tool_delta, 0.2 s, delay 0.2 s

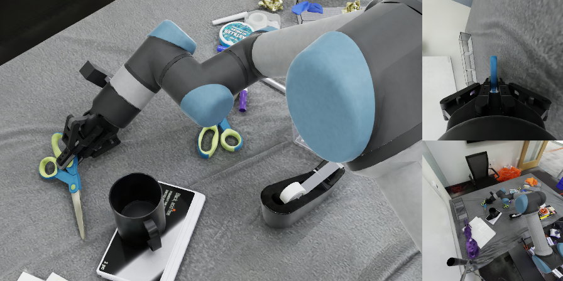R -252 823 582, -67 56 -49, 45 83 32, 12. Camera 862, 0 80 61, 100 0 0

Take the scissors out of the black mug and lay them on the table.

R501501499500500500520
